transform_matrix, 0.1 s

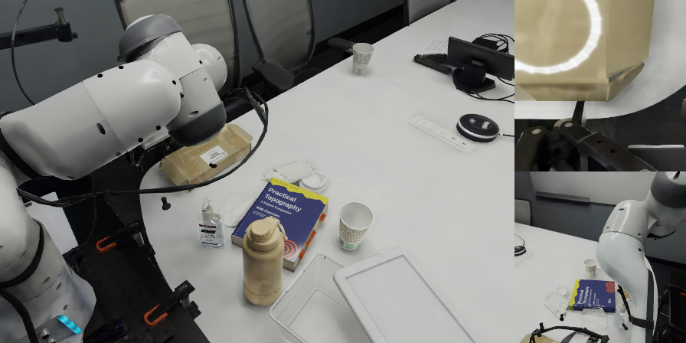R 407 402 32, 0 -2 -100, -100 -6 0, 88. Camera 55 -498 888, 47 54 -70, 75 -66 0
matrix: 0.058 -0.998 0.004 0.407 -0.998 -0.058 -0.020 0.402 0.020 -0.003 -1.000 0.032; gripper: 0.088

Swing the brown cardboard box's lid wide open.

matrix: 0.089 -0.996 -0.002 0.405 -0.996 -0.089 -0.003 0.391 0.003 0.002 -1.000 0.025
